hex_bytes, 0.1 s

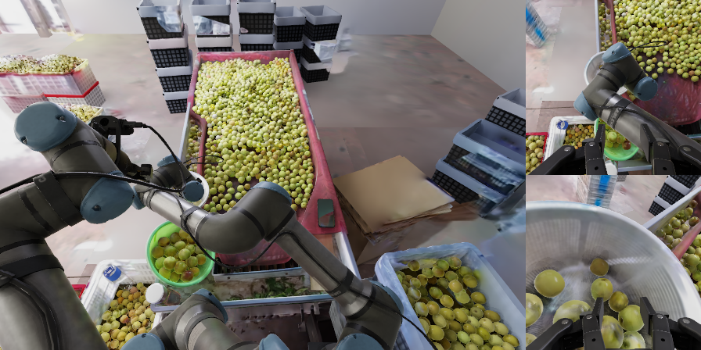R -330 929 765, -34 70 63, 64 -32 70, 47. L -317 506 453, 1 88 48, 100 -1 0, 45. Camera 1083, 2 73 68, 100 -2 0

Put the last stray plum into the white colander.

81180A6BE8008008007628008008008008008007D5
